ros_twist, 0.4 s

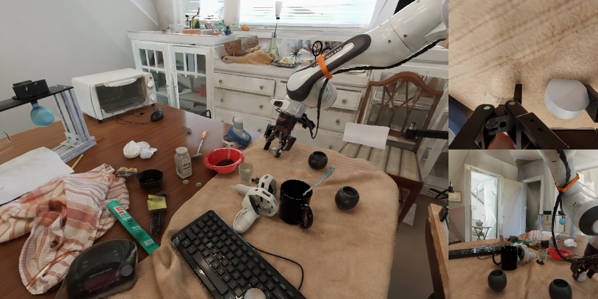R 644 -243 10, 22 37 -90, -87 48 -1, 66. Camera 382 544 503, 45 -73 -51, -85 -52 0

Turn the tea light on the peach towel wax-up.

twist: {linear: {x: 0.006, y: 0.010, z: 0.010}, angular: {x: -0.61, y: 0.36, z: 0.01}}
gripper: {position: 0.066}
